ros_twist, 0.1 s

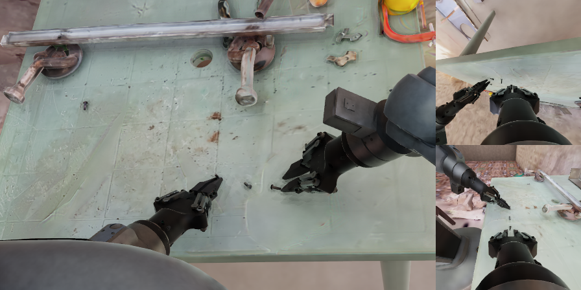R 409 -65 21, 7 68 -73, 99 -11 0, 19. L 412 48 32, 77 -35 -53, 31 94 -16, 7. Camera -18 -192 852, 51 24 -83, 7 -97 -24

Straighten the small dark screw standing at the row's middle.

right_twist: {linear: {x: 0.000, y: 0.000, z: 0.000}, angular: {x: 0.00, y: 0.00, z: 0.00}}
right_gripper: {position: 0.020}
left_twist: {linear: {x: 0.017, y: 0.005, z: -0.036}, angular: {x: 0.40, y: -0.42, z: -0.06}}
left_gripper: {position: 0.002}
